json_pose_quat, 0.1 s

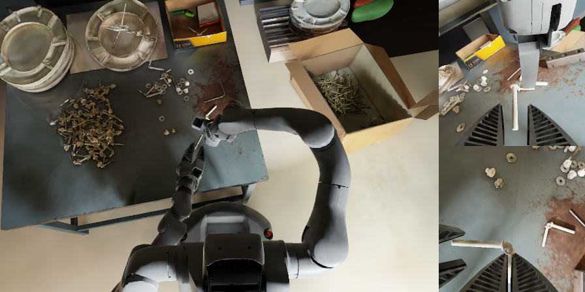R 516 74 130, 30 19 -93, 88 -44 20, 5. L 459 122 139, 88 -15 -44, -35 -84 -42, 34. Camera 4 30 1389, 34 0 -94, -2 -100 0
{"right": {"position": [0.516, 0.074, 0.130], "rotation": [0.003, 0.828, 0.531, 0.180], "gripper": 0.005}, "left": {"position": [0.459, 0.122, 0.139], "rotation": [0.082, -0.805, 0.272, -0.522], "gripper": 0.034}}

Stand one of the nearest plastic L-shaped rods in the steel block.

{"right": {"rotation": [-0.003, 0.830, 0.526, 0.184], "gripper": 0.000}, "left": {"position": [0.432, 0.132, 0.154], "rotation": [0.081, -0.808, 0.266, -0.519], "gripper": 0.035}}
